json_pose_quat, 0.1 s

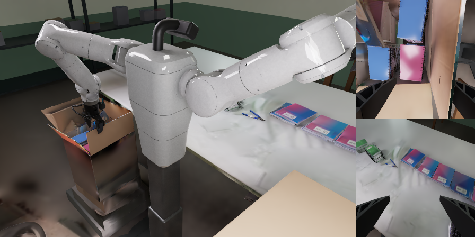R 459 -369 449, 50 31 -81, 52 -85 0, 89. L -62 528 -1, -1 8 -100, 13 -99 -8, 90. Camera -534 -645 779, 58 63 -52, 74 -68 0
{"right": {"position": [0.459, -0.369, 0.449], "rotation": [0.083, -0.915, -0.258, -0.299], "gripper": 0.089}, "left": {"position": [-0.062, 0.528, -0.001], "rotation": [0.040, -0.997, -0.065, 0.005], "gripper": 0.090}}

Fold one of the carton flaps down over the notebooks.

{"right": {"rotation": [0.084, -0.915, -0.258, -0.299], "gripper": 0.090}, "left": {"position": [-0.062, 0.543, -0.007], "rotation": [0.046, -0.997, -0.061, 0.003]}}
